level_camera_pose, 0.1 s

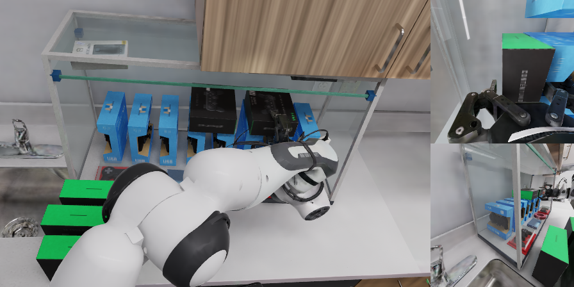R 243 687 786, -22 0 98, 0 100 0, 82. Camera 923, 7 71 70, 100 -10 0
R561672447478500598500600500082

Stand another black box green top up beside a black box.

R561672448478501598500600500042
